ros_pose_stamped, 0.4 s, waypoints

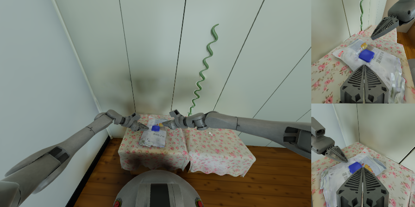R 584 -50 96, 55 54 -64, 69 -73 -2, 0. L 577 91 40, 27 -70 -66, -93 -36 0, 0. Base. Camera 41 25 655, 84 -1 -54, 0 -100 1
right_pose: {position: {x: 0.5845, y: -0.0498, z: 0.0962}, orientation: {x: -0.843, y: -0.330, z: -0.392, w: 0.165}}
right_gripper: {position: 0.0000}
left_pose: {position: {x: 0.5773, y: 0.0907, z: 0.0401}, orientation: {x: 0.753, y: -0.515, z: 0.338, w: 0.231}}
left_gripper: {position: 0.0000}
base: {forward: 0.0000, left: 0.0000, turn_left: 0.000}

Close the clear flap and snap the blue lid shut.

right_pose: {position: {x: 0.5931, y: -0.0631, z: 0.1062}, orientation: {x: -0.855, y: -0.317, z: -0.383, w: 0.145}}
